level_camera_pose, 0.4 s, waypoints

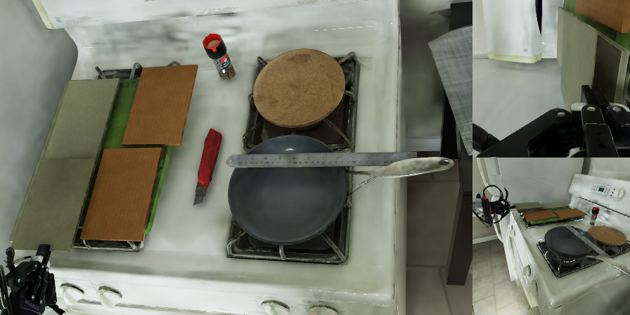R -603 811 335, 10 7 99, -1 100 -7, 2. Camera 901, -24 84 49, 96 28 0
R349703334510507599499600493002

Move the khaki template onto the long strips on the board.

R346703333512506599499600494000
